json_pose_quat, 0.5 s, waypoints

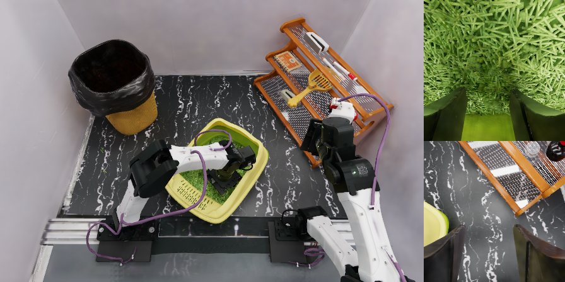R 221 -310 273, 83 -18 -53, -22 -98 0, 55. L 151 -41 23, 6 10 -99, 67 -75 -4, 47. Camera -185 3 956, 50 1 -86, 1 -100 -1
{"right": {"position": [0.221, -0.310, 0.273], "rotation": [0.052, 0.868, -0.098, 0.484], "gripper": 0.055}, "left": {"position": [0.151, -0.041, 0.023], "rotation": [0.038, -0.933, -0.355, -0.044], "gripper": 0.047}}

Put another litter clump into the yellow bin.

{"right": {"rotation": [0.051, 0.869, -0.097, 0.483], "gripper": 0.056}, "left": {"position": [0.148, -0.050, 0.023], "rotation": [0.025, -0.931, -0.365, -0.019], "gripper": 0.035}}
